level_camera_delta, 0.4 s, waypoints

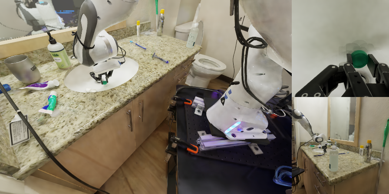R -248 478 597, -6 99 8, -82 0 -57, 32. Camera 369, 3 71 70, 100 -4 0

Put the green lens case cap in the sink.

R499514499500499499469
